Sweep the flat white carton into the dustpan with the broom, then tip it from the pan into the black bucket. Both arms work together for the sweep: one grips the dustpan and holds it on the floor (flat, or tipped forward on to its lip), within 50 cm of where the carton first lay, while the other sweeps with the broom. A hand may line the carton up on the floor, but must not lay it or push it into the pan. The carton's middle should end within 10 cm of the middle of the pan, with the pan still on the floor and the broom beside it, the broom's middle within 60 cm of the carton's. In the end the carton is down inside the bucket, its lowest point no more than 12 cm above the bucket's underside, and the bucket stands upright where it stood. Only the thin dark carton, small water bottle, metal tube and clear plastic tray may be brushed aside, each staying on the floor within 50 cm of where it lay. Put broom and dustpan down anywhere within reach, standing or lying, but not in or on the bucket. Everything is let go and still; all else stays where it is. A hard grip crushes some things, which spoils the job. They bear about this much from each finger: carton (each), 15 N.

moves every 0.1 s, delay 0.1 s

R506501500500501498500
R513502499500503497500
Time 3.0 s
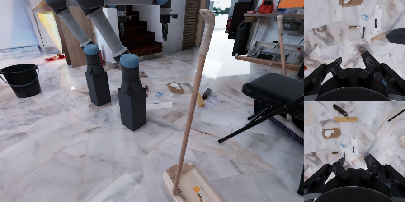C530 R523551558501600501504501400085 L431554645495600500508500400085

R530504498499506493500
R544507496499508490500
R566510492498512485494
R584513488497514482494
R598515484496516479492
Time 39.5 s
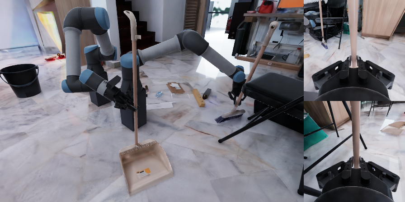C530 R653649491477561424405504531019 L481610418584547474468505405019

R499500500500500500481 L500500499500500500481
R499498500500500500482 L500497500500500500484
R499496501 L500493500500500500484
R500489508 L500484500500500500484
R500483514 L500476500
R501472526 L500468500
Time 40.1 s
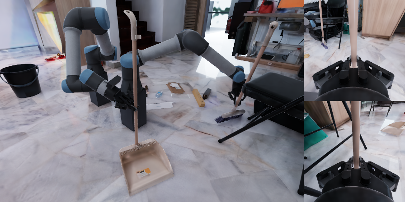C530 R652649492477561424405503531018 L481610418584548474468505405016

R503463537 L500463500
R504459545 L500465500
R505457550 L500469500
R505461546 L500477501
R504466541 L500484501
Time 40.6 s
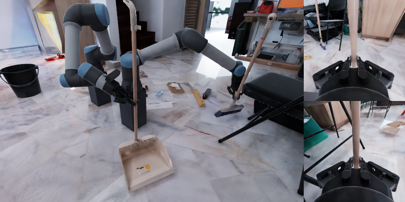C530 R653640503476561424405503532018 L481601418584548474468505405016

R504474530 L500489501
R503481521 L500492501
R503486513 L500494501
R503489509 L500495500
R502491506 L500497500
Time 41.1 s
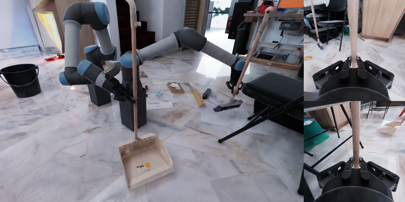C530 R653636509476561424405503532018 L481599418584548474468505405016

R502492505
R502493504
R502495503
R501497502
hold
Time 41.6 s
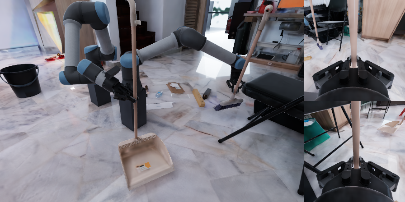C530 R654634510477561424405504531018 L481598418584547474468504405016

hold
hold
R500501499
R500502499
R500502499
R499502499
R499502499
R499502499
R499502499
R499502499
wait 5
R503498501500497500490 L493498502
R505495503501494500490 L487496503500498500490
R512489508501486500490 L472493508500495500490
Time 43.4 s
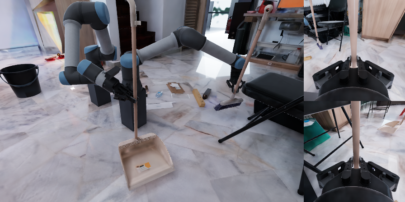C530 R654634510478561424405504531018 L481598418584547474468505405016

R518481514501478499490 L457489512500493500490
R526472523502468498490 L438485518500490500490
R532465530502460498490 L422481523500488500490
R536461536503453498490 L410480527500486499490
R537459539504448498490 L403479530500485499490
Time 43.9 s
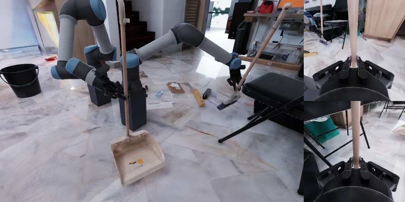C530 R661629515501564423400503502018 L464595422586548483478505403016

R536461539505445498490 L399480531500485499490
R533463538505443499490 L397481532500485499490
R527468532506441500490 L395484533500484499490
R522472527507440500490 L393487533500483499490
R511479515508439502490 L391490536500479499490
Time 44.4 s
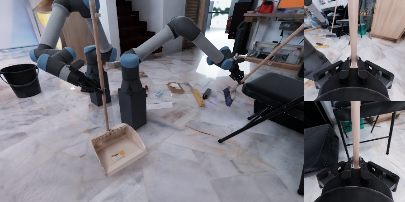C530 R670621524537568437412505452018 L437592430588548496492505400016

R501484505508439503490 L389493539500476499490
R485491493508439505490 L392494547500469499490
R471496484508439506490 L395496555500464498490
R453502477507439507490 L403496568500457498490
R438506473506439507490 L411495579501451498490
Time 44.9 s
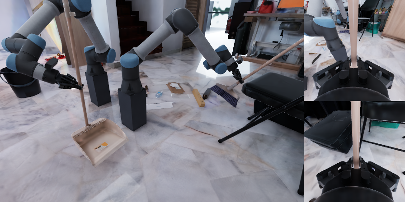C530 R667620524561577482463508408018 L401591444584549523524505403016

R423509474505439506490 L422493591501446498490
R413510476504438506490 L431491599501443498490
R404510484504439504490 L443489606501441498490
R399509491503439503490 L452488610501441499490
R398507503504439501490 L468488612501444499490
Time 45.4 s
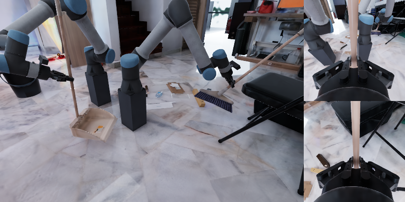C530 R642625516552582523525511404018 L381589472558548566573504432016

R398505512504439499490 L481489614501448499490
R400503524506440498490 L500494613501457500490
R402501532507440497490 L516499612501465500490
R405500542510440496490 L534506608501477500490
R408498548511440496490 L548511604500487500490
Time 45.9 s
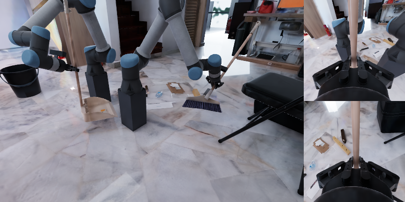C530 R614628521529581551573515434018 L378587502525547584595504469016

R412498554513440497490 L561517598500497500490
R415497557515440498490 L569522594500505500490
R419498560517441500490 L575526587500512500490
R423499562518441502490 L578529582500518500490
R430502562519441504490 L573528571501519500490
